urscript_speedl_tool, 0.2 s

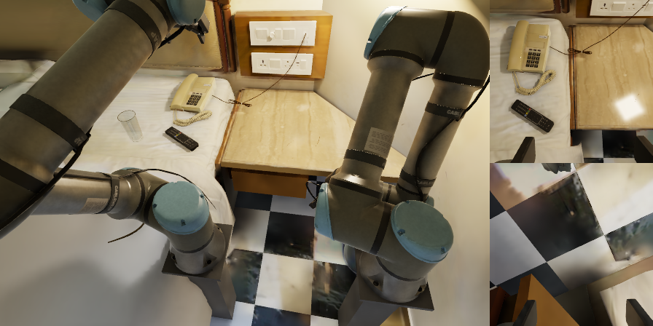R 194 915 632, -40 90 16, -59 -12 -80, 80. L -179 337 750, 9 88 47, 98 0 -18, 87. Camera 851, -6 74 67, 100 8 0

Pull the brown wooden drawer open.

speedl(in_tool([0.080, -0.055, 0.228, 0.12, -0.10, 0.07]), a=5) # right
rq_move(75) # right
speedl(in_tool([0.000, 0.000, 0.000, 0.00, 0.00, 0.00]), a=5) # left
rq_move(1) # left
